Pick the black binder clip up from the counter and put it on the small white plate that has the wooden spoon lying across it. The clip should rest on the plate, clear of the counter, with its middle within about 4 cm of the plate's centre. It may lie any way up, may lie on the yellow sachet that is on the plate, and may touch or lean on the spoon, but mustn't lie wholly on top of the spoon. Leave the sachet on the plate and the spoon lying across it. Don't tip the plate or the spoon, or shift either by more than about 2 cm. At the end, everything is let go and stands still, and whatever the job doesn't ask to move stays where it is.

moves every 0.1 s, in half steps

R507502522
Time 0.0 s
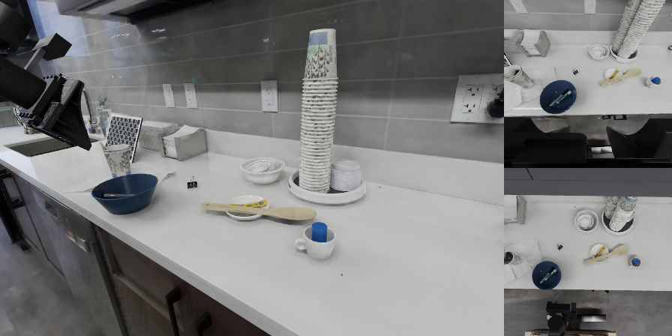C521 R415531375545567559581498441074

R514502545
R524508572503502499500
R529520588
R529526582503506499500
R530526578503508497500
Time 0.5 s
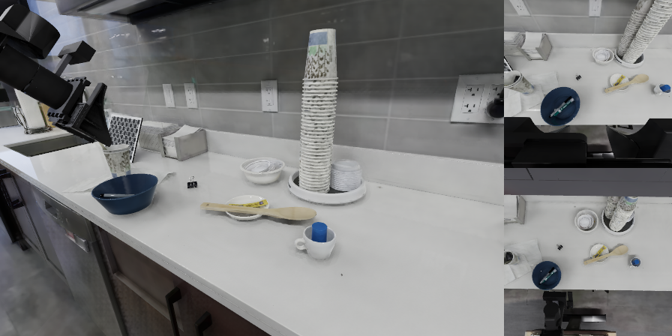C521 R419534388544566560581498442074

R532524579506508496500
R534522586506508494500
R528518567506508496500
R526526566505508498500
R526532566506508496500
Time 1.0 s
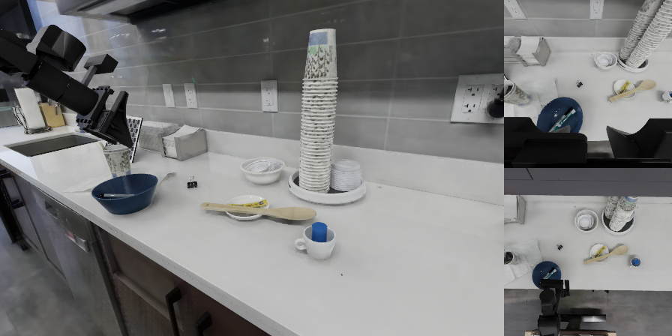C521 R423538401547564561580498440074

R530536578506508496500
R525534564503506497500
R525538564505506498500
R527540564506508496500
R529546576508508494500
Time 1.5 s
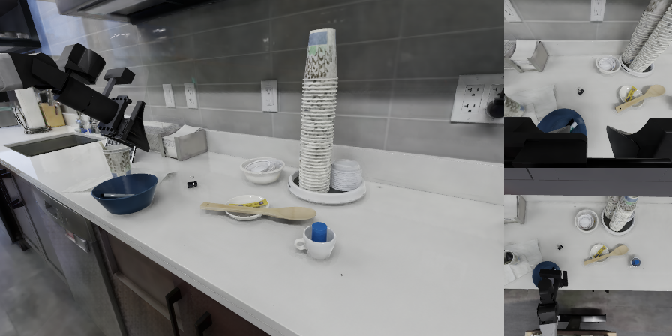C521 R428545413550561561579498438074

R521542562505506498500
R521548562503506497500
R523548563506506496500
R526552572508508494500
R518546557505506498500
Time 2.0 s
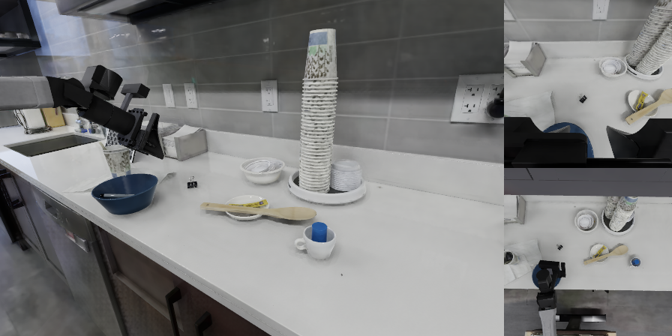C521 R431554425552559562577498437074

R518552557503506497500
R520552558505506498500
R523552563506506496500
R517546550503506497500
R513546543
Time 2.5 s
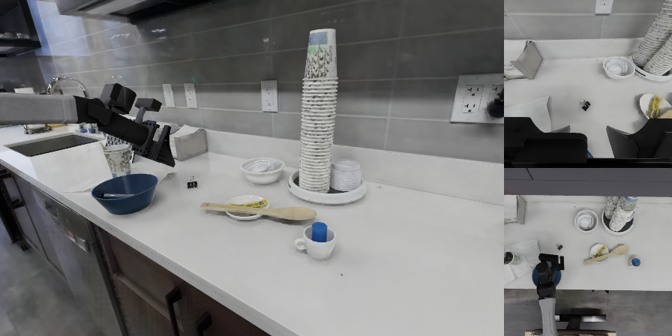C521 R434563434554557562576498435074

R511538536
R512534534503504497500
R510536531
R507536523
R504536520
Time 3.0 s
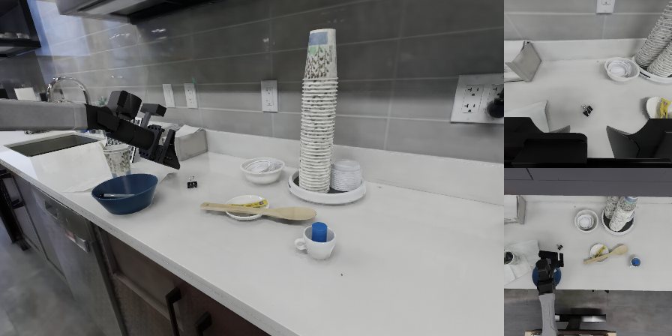C521 R436567439556555563576498435074

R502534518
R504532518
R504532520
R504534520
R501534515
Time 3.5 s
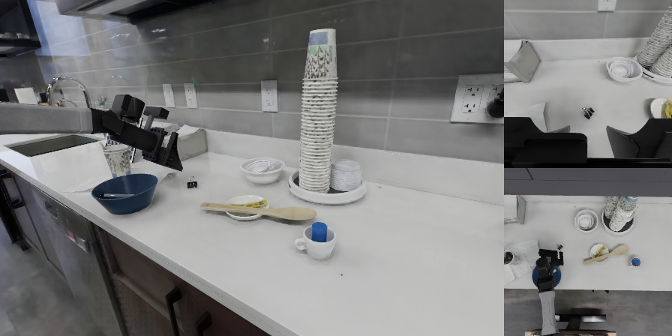C521 R437569441556554563576498434074

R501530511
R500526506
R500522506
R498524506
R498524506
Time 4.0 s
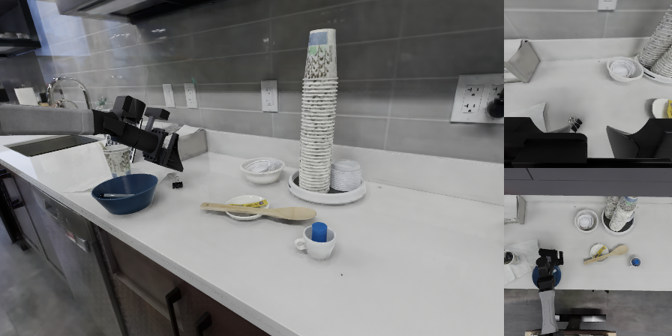C521 R437570442556554563575498434074

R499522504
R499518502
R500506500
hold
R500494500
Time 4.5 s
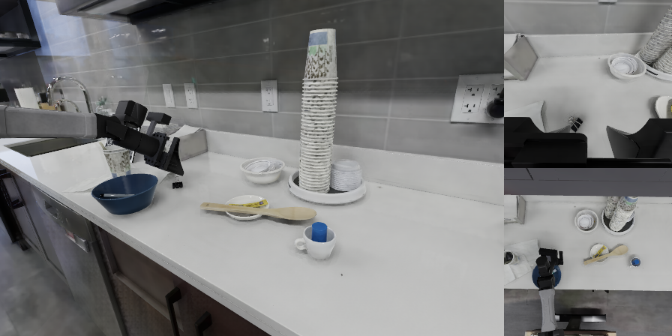C521 R437573442556556561575497434074

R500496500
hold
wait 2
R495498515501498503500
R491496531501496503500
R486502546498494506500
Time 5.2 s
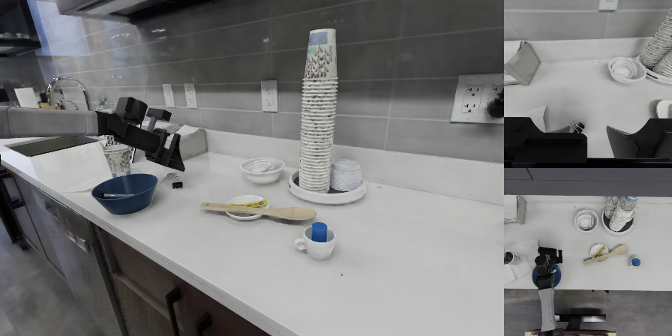C521 R438569446557553563575499434074

R481516549493492508500
R478542539487490513494
R478562528482490515494
R481578512478492516488
R482580502478494514493
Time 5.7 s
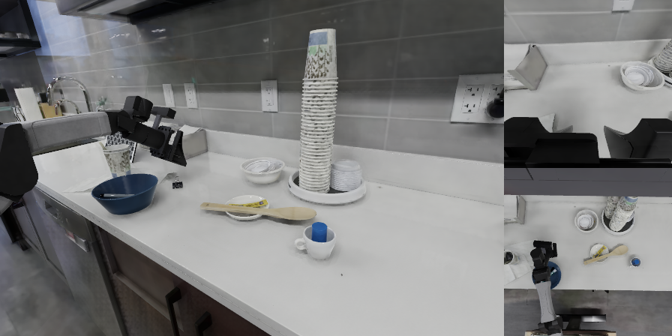C521 R437572456553554565577500437059

R481572493481496512495
R482560490483496511496
R487546495489496509493
R491538497491496507500
R491532497492496506500
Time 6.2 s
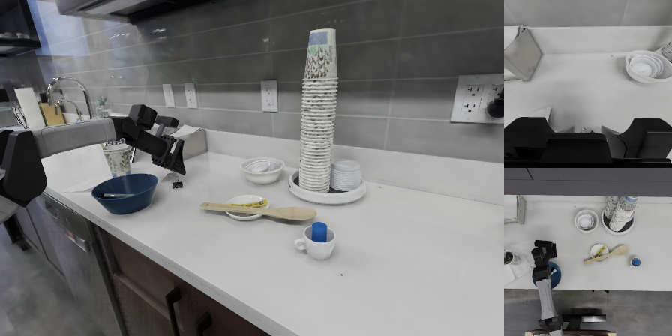C521 R436579456551560562577499437053

R489534496491496507500
R491536497491496507500
R491534497492496506500
R489538494491496507500
R489538494491496507500
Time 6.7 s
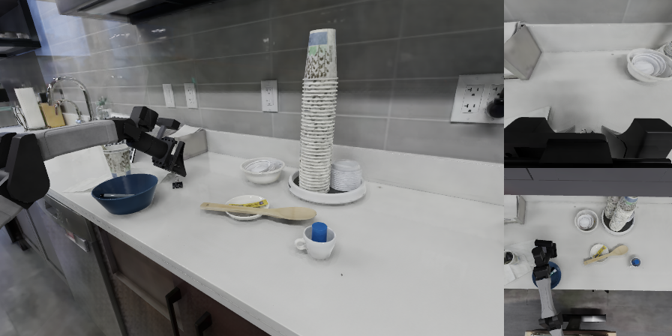C521 R436580456551561561578498437053

R489536494491496507500
R489536494492496506500
R489530494492496506500
R489526494494496506500
R489526494494496506500
R489526494494496506500
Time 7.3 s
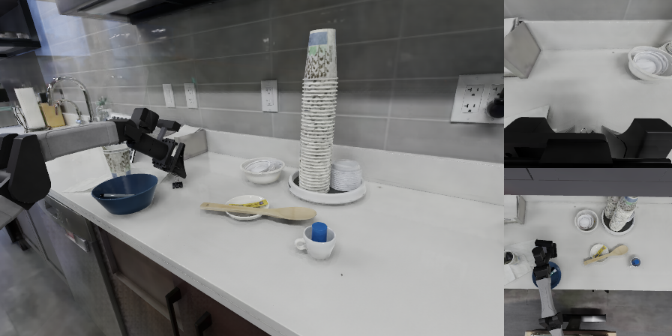C521 R435582456550562561578498437053

R491526495494496504500
R494524494494498504500
R496518494
hold
hold
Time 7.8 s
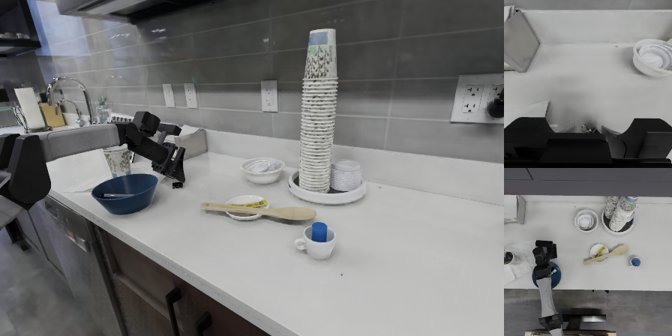C521 R434585455548564560579499438053

hold
R502498501500500500460
R502498501501500498460
R502498501500500500462
R502498501500500500483
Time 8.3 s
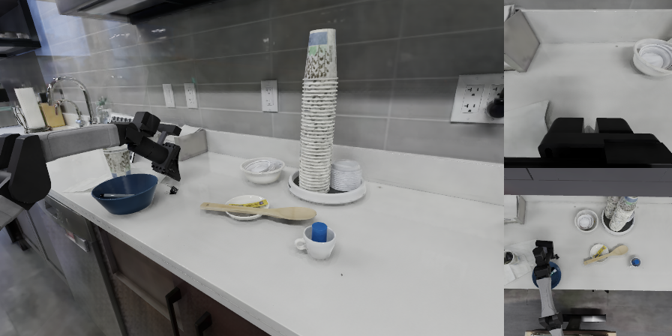C521 R434586455548565560579499438000

R502496501
R502496501
R501496503
R501484503503500499500
R501472503505500498500
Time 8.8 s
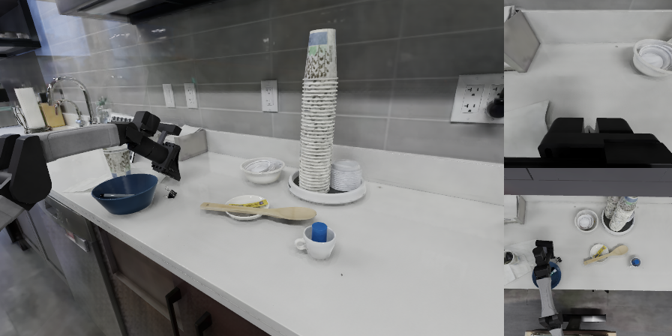C521 R434585455548564560579499438000

R500454500508500496500
R501440498510500495500
R501422498513500494500
R499404497515500493500
R499398496517500493500
R499398496517500493500
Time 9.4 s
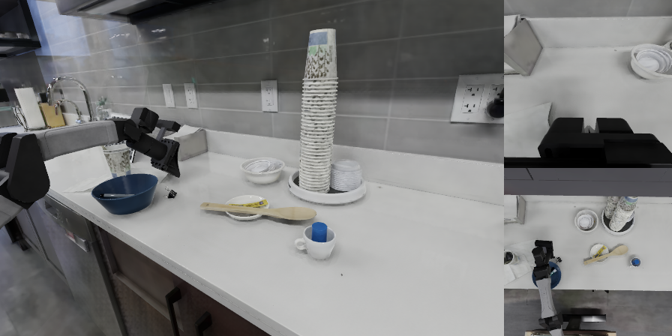C521 R434581456548562561579499438000

R499410496515500493500
R499430496511500493500
R499446496508500494500
R499456496508500496500
R499456497508500496500
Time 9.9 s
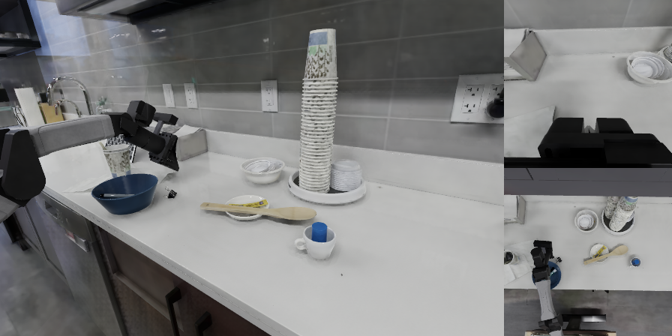C521 R434576455549560563579500438000

R499456497508502496500
R501456498508500496500
R501462498508500496500
R500478500
R501496503
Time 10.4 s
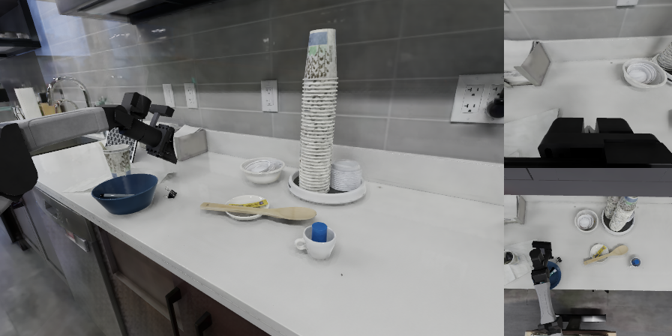C521 R434569455550557565579501438000

R503512503
R501518503
R502518501
R502516501
R502516501
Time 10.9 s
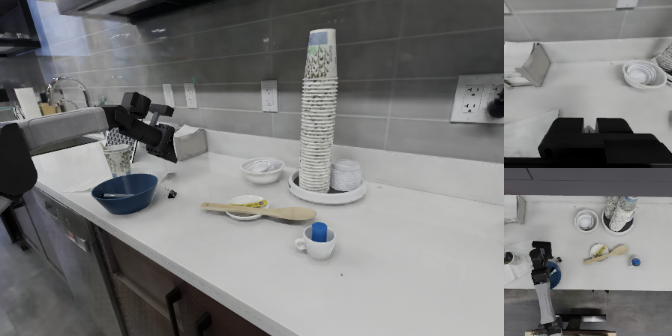C521 R434569455550556566579501438000

R502514501
R500512500
R500512500
R500512500
R500512500
R500512500
R502512501
R500510500
R500508500
hold
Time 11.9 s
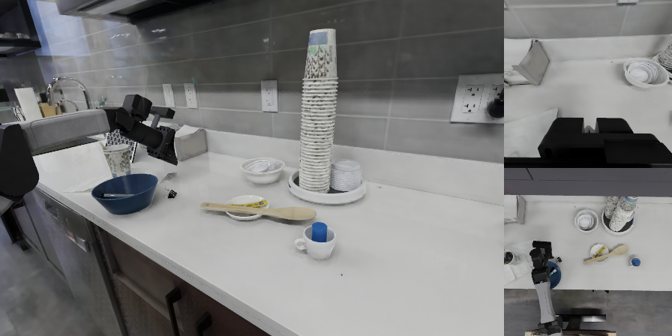C521 R434571455550557565579501438000

hold
R500496500
R500496500
R506490483504488499514
R514484467508476501514
R511472455515462501519
R526426460530454498500
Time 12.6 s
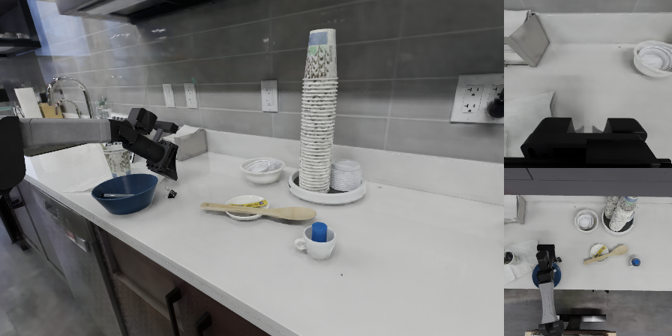C521 R433582448539564566585502447018

R531392472542450493509
R520386484545446492506
R504402489542442493509
R492424487538438494505
R486442480533436497508
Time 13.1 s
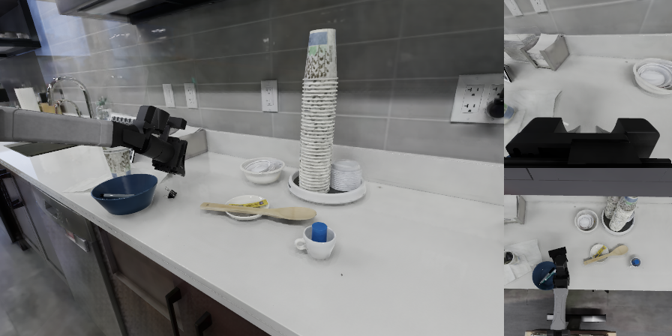C521 R439575441517551584596511473031

R486448474533438497505
R489446471533438497508
R488446468533438497505
R484450467534438495500
R485464465531438496500
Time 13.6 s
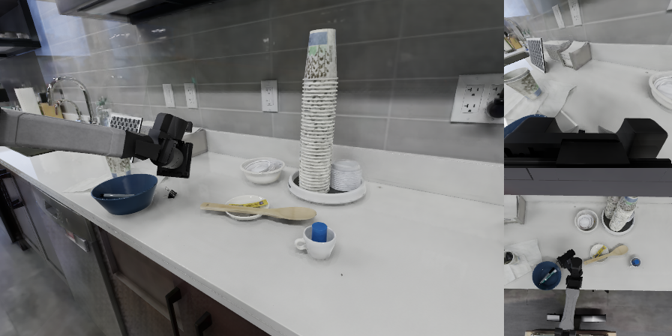C521 R440572435488537592599514507039

R482486466528440497500
R483504469523444500500
R482510473516454501500
R483508477514464503500
R483500481512474502500
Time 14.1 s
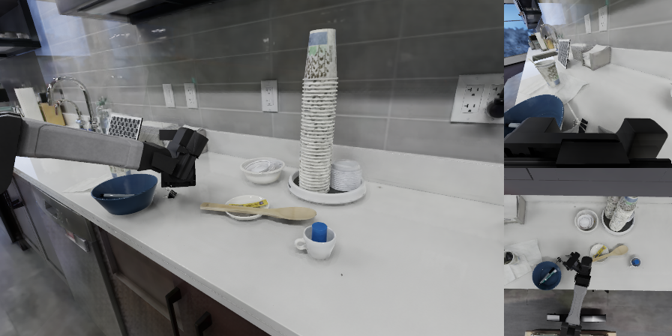C521 R439576430464527589593512534039

R488494485510480501500
R494494487508484501500
R497492490506488502500
R499496489505492504500
R499498489503494503500
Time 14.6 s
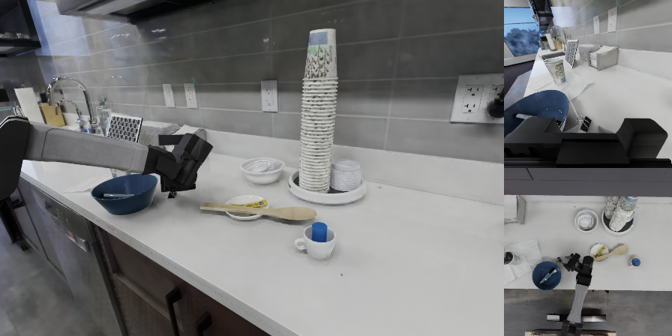C521 R437577428458524587591510541039

R501500490
R501500492
R501500492
R501498492
R501496492
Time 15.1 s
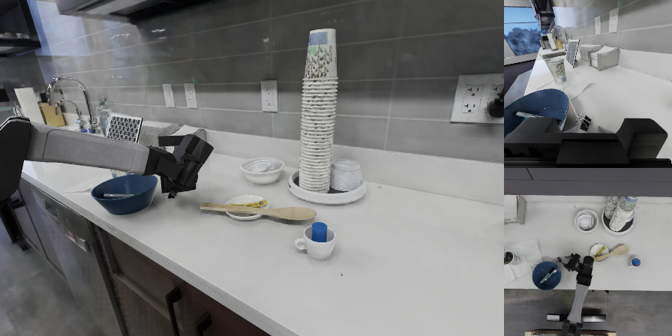C521 R437578428457524587590509542039

R501496492
R500496494
R501496496
R500494500
R499492502
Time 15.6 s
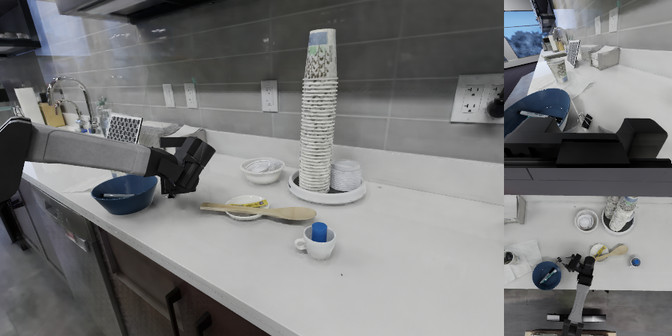C521 R437578427456523587590512543039

R501494503
R501494503
R501496503
hold
hold
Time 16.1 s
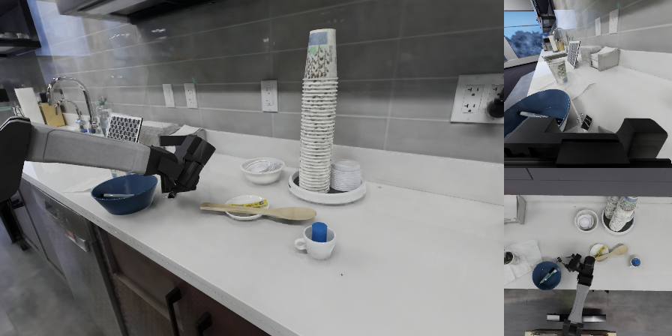C521 R438577427456523587590511543039

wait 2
R492506510502498501500
R483510519
R478516528501494503500
R474520531503492503500
R476522526501492504500
R479516524501492503500
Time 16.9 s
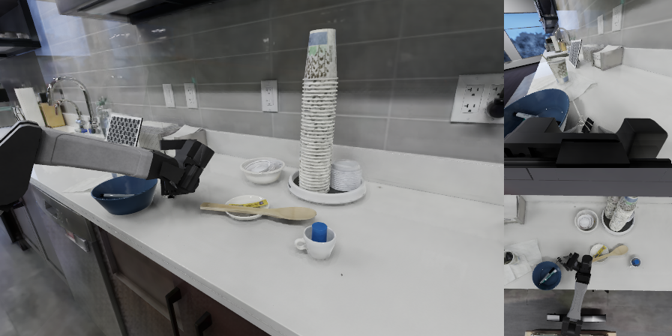C521 R435581431453522585588513545039

R484506522504494501500
R486500523504494501500
R486498516504496501500
R487502519504496501500
R486504516
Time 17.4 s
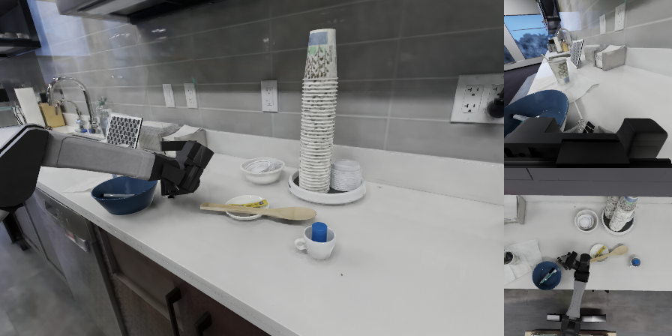C521 R433582433451520585587513547039

R488508517504496501500
R486512516
R486514516
R487510513
R490506509
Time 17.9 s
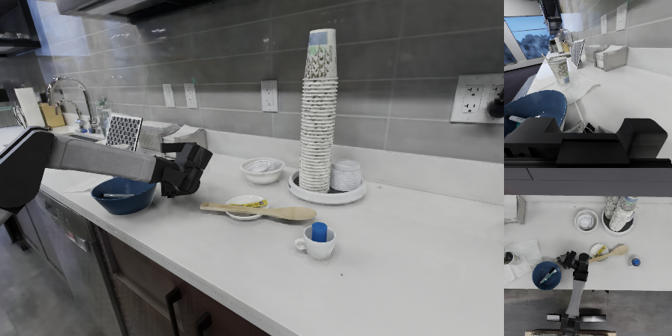C521 R432583435450519584586512549039

R491504507
R492506504
R492506504
R492506504
R490506503
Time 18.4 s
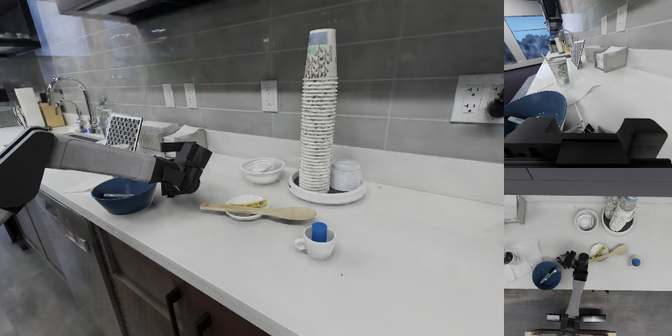C521 R432582436450519584587512549039

R491508501
R494508500
hold
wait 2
R504500506501500496500
R506500513503502492500
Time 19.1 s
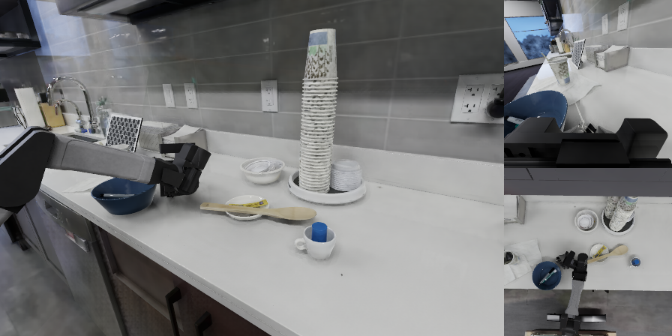C521 R431584436449519584586513549039

R509498522506504489500
R511494529507506486500
R516492533508508484500
R520494534508510484500
R525496532505514487500
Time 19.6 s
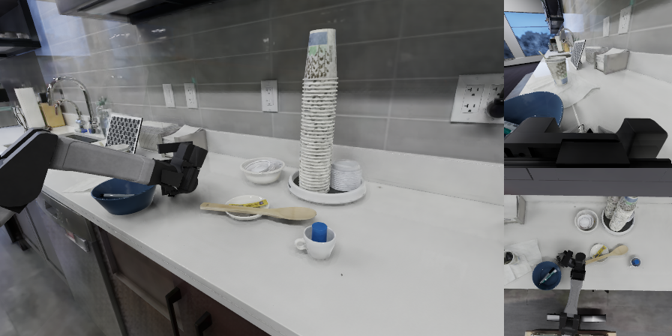C521 R431584440451518585587506549039

R529496533501516490500
R531494532501518492500
R531490532501516492500
R527486526501514492500
R525484526501514492500
